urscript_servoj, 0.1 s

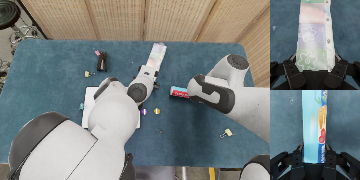R joints -7 27 1 -123 -1 149 43, 565 -306 49, -1 0 -100, -100 5 1, 41. L joints -42 42 18 -121 7 193 -72, 619 -30 29, 53 -11 -84, -21 -98 0, 69. Camera 249 -9 839, 36 5 -93, 13 -99 0
servoj([-0.1146, 0.4658, 0.0175, -2.1390, -0.0204, 2.5973, 0.7536]) # right
rq_move(131) # right
servoj([-0.7384, 0.7352, 0.3188, -2.1051, 0.1176, 3.3679, -1.2576]) # left
rq_move(48) # left

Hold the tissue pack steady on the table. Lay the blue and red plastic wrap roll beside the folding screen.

servoj([-0.1180, 0.4790, 0.0191, -2.1483, -0.0215, 2.6298, 0.7408]) # right
rq_move(251) # right
rq_move(173) # left
